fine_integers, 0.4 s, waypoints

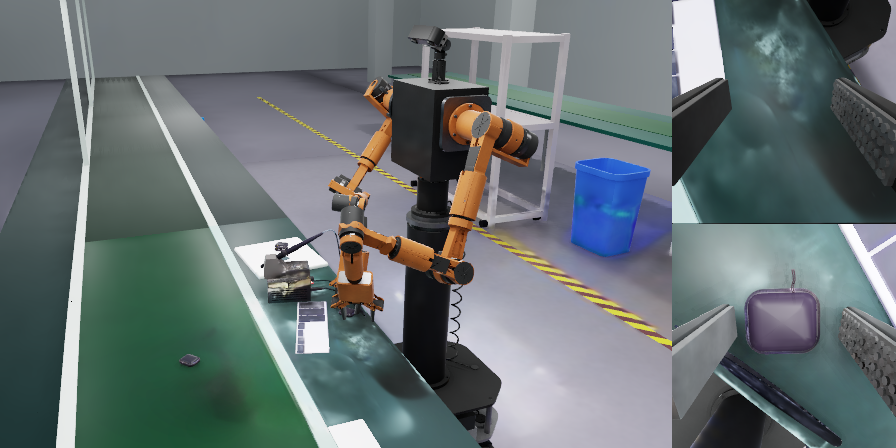R 336 104 14, 21 17 -96, 63 -78 0, 65. L 406 376 142, -26 -48 -84, -88 47 0, 65. Camera 938 1681 912, -32 -88 -34, -94 34 0
33560,10417,1365,-28542,-10107,-3891,6524,40563,37577,14209,13492,-22439,3964,6511

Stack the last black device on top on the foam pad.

33638,10638,985,-28533,-10082,-3901,4185,40731,37426,14341,13487,-22394,3927,6671
